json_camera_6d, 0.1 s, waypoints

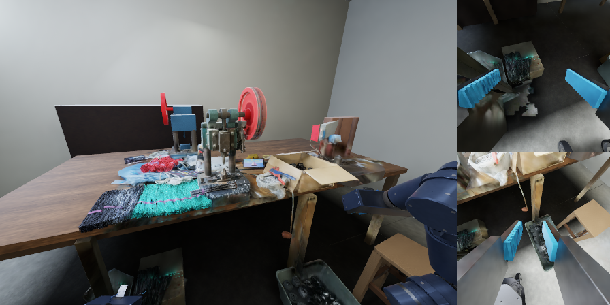R 422 196 517, 10 50 86, 99 5 -15, 27. L -401 597 654, 2 44 90, 100 -1 -2, 92. Base. Camera 463, 1 -95 -31
{"right": {"position": [0.422, 0.196, 0.517], "rotation": [0.118, -0.865, 0.487, 0.988, 0.052, -0.147], "gripper": 0.027}, "left": {"position": [-0.401, 0.597, 0.654], "rotation": [-0.003, -0.899, 0.438, 1.000, -0.014, -0.021], "gripper": 0.092}, "base": [0.000, 0.000, 0.000]}

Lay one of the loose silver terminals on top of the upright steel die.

{"right": {"position": [0.422, 0.196, 0.517], "rotation": [0.115, -0.858, 0.500, 0.989, 0.050, -0.142], "gripper": 0.027}, "left": {"position": [-0.401, 0.597, 0.654], "rotation": [0.001, -0.900, 0.436, 1.000, -0.009, -0.021], "gripper": 0.092}, "base": [0.008, -0.001, 0.029]}
